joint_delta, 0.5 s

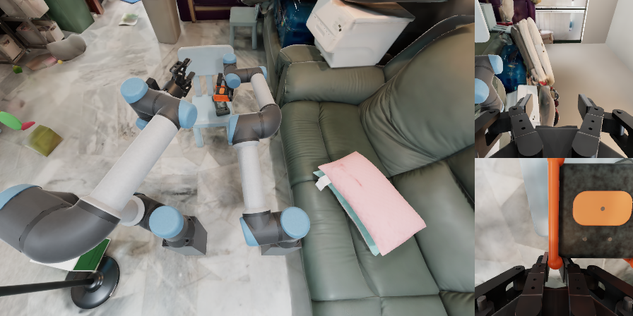R joints -171 -21 29 -97 -90 -76, 848 22 472, -2 0 -100, 100 -9 -2, 13. L joints -204 -109 109 -6 92 92, 519 161 954, 90 -42 11, -11 2 99, 58. Camera -181 -29 1494, 49 1 -87, 1 -100 0

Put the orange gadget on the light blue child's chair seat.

R597613430448497501487 L500500500500500500501
